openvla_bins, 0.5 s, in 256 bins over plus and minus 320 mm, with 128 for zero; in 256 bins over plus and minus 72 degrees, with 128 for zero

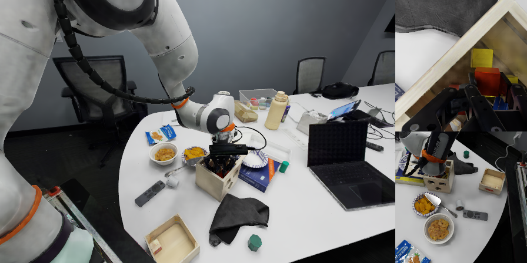R 92 192 695, -1 95 31, -100 1 -8, 32. Camera 644, 2 -81 -59

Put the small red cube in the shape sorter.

126 128 127 128 128 128 137
